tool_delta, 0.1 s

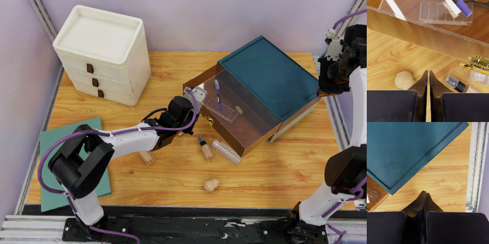R 408 693 511, 4 88 48, 100 0 -8, 0. L 32 856 516, 47 55 69, 83 1 -56, 0. Camera 960, 0 86 51, 100 0 0

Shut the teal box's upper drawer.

R500500500500500500500 L537521536493506504500
